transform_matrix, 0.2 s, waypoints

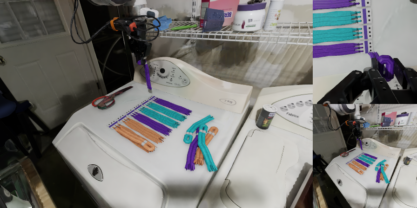R 654 34 213, -1 5 -100, 7 100 4, 30. Camera 194 -488 446, 59 58 -57, 66 -75 -8
matrix: -0.997 0.070 -0.008 0.654 0.070 0.997 0.045 0.034 0.011 0.045 -0.999 0.213; gripper: 0.030

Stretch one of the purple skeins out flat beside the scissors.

matrix: -1.000 0.008 -0.010 0.670 0.008 1.000 -0.001 0.087 0.010 -0.002 -1.000 0.192; gripper: 0.000
